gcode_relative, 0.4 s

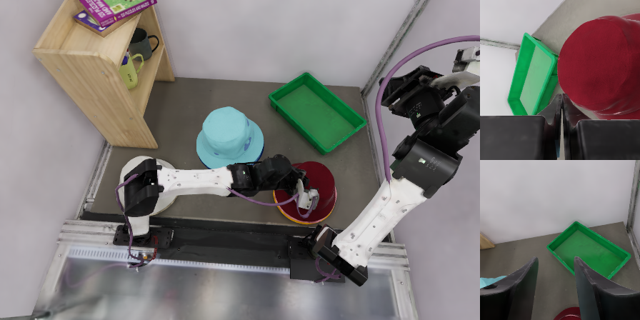R 280 -363 530, 100 6 -5, 5 -95 -31, 40. L 194 -227 214, 28 -86 -42, -64 16 -75, 0. Camera -164 -47 958, 47 3 -88, 7 -100 0

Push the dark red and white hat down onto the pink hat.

T1 G91 G1 X0.0 Y0.0 Z0.0 A0.0 B0.0 C0.0 S41.0
T2 G91 G1 X8.5 Y-23.9 Z-12.9 A-0.1 B-0.1 C0.0 S0.0
